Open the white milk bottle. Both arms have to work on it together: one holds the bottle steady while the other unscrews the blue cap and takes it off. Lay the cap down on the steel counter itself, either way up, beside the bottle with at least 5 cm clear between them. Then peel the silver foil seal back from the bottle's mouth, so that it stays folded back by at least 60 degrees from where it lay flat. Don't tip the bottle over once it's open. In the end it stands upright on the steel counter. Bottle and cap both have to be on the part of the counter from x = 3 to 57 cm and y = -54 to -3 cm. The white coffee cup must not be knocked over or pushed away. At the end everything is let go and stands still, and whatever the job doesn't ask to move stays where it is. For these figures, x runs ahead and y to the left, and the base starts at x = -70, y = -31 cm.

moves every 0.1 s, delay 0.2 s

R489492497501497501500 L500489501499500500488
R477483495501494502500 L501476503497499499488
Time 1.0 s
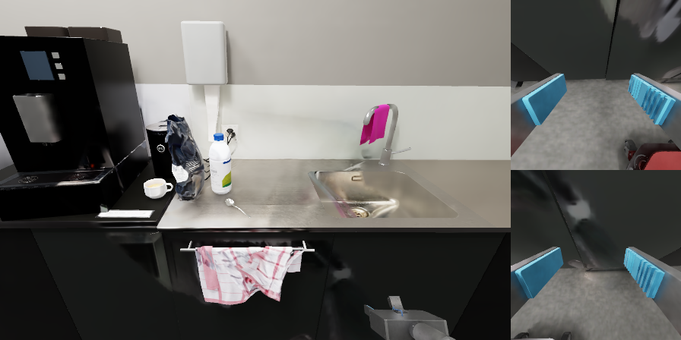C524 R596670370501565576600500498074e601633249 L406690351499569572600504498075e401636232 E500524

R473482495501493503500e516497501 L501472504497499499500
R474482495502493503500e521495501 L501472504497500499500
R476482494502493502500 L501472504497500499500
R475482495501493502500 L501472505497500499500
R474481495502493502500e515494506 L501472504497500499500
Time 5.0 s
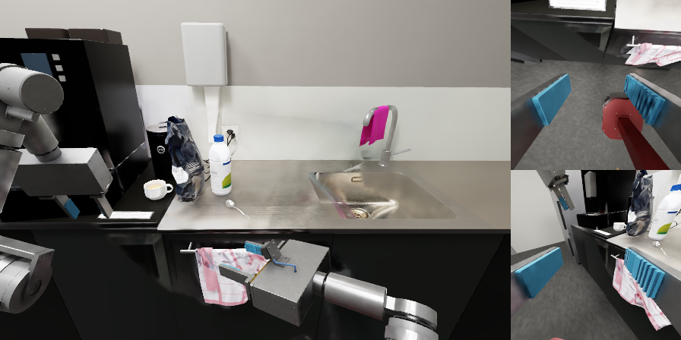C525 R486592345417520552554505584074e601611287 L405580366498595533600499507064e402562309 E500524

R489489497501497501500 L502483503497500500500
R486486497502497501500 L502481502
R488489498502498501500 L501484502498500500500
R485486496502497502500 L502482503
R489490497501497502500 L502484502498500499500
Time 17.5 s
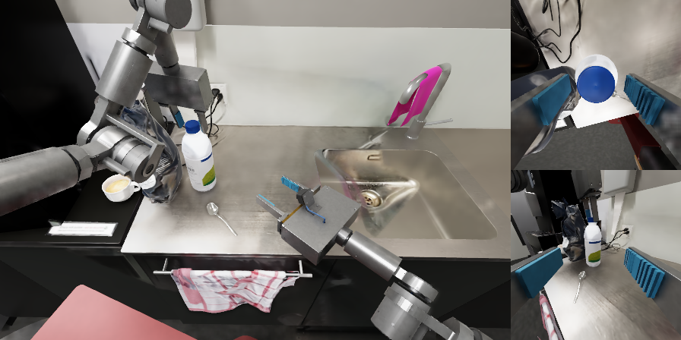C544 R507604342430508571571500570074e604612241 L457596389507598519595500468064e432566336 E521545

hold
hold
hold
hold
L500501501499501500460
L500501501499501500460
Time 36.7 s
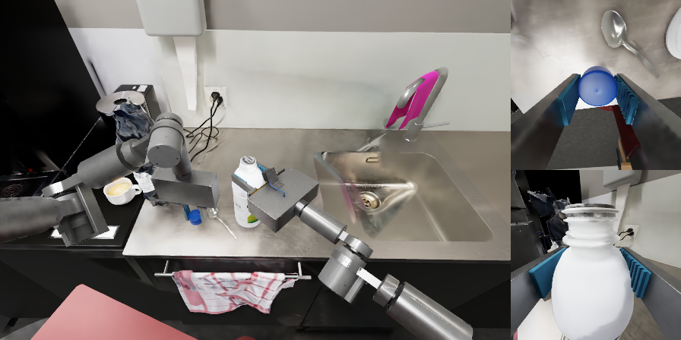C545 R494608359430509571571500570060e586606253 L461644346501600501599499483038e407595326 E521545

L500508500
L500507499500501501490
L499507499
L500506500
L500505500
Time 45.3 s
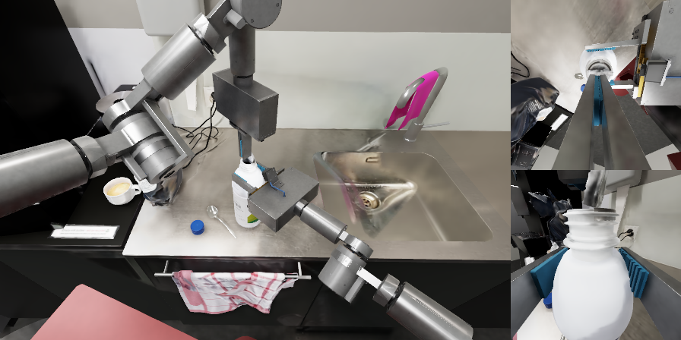C545 R494608359430509571571500570058e586606253 L495592355501600499564499423011e452554329 E521545

L489492492500500500510
L494495496e493498504
Le494496503
hold
hold
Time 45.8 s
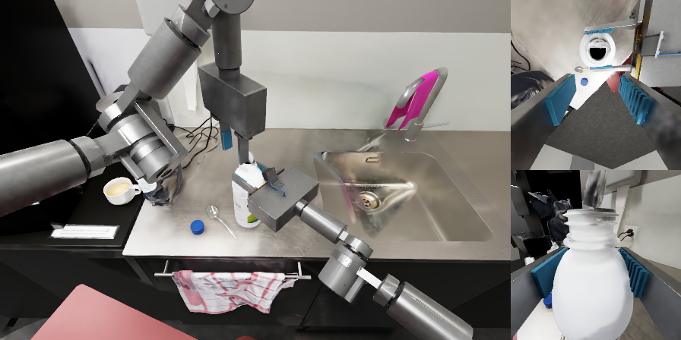C545 R494608359430509571571500570057e586606253 L490587351501600499564499423051e450555330 E521545

hold
R500500500500500500517
R500499500500500500517
R500499499500500500509
hold
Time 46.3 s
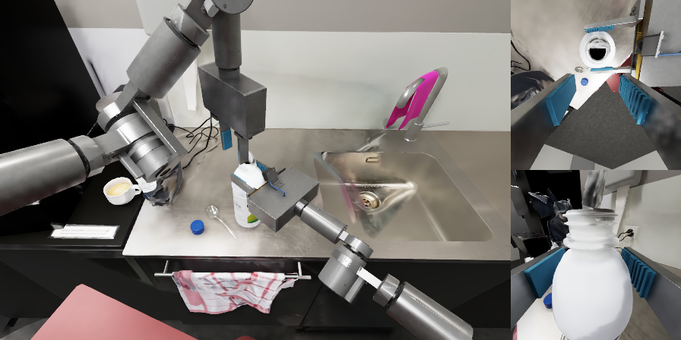C545 R494608359430509571571500570070e586606253 L490587351501600499564499423051e450555330 E521545

hold
hold
R502498498
R504496497
R508493493
R511489489
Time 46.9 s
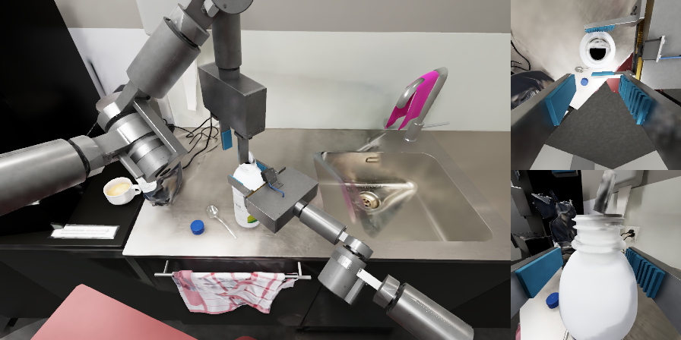C545 R493607358430509571571500571074e588606253 L490587351501600499564499423051e450555330 E521545

R518483483
R524478477
R528476475
R529474473e541492493
R518485485e525492497
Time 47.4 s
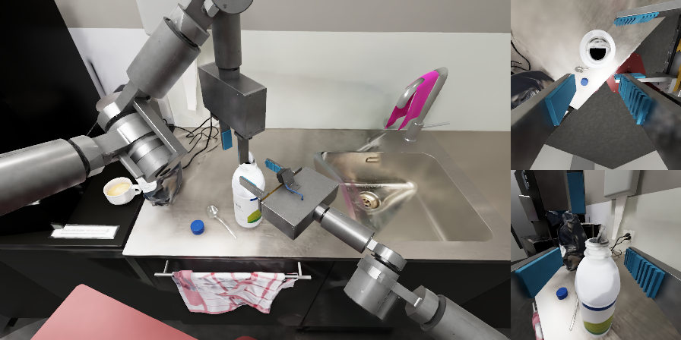C545 R502598349430509570571500571074e599607250 L490587351501600499564499423051e450555330 E521545

R506496498
hold
hold
hold
hold
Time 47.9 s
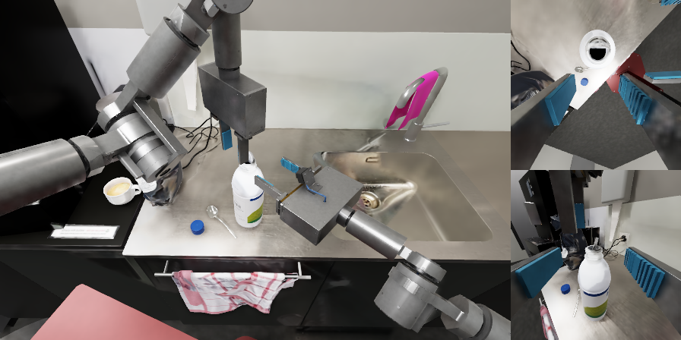C545 R509593344430509571571500570074e609605248 L490587351501600499564499423051e450555330 E521545

hold
hold
hold
hold
hold
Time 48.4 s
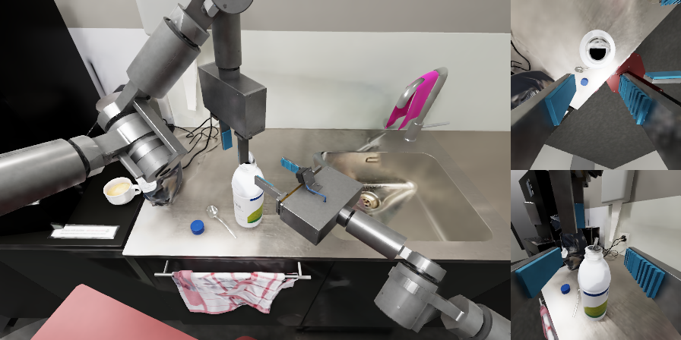C545 R509593344430509571571500570074e609605248 L490587351501600499564499423051e450555330 E521545

hold
hold
hold
hold
hold
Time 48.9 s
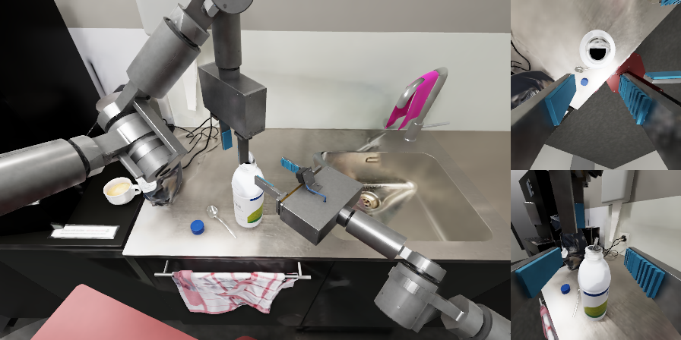C545 R509593344430509571571500570074e609605248 L490587351501600499564499423051e450555330 E521545

done
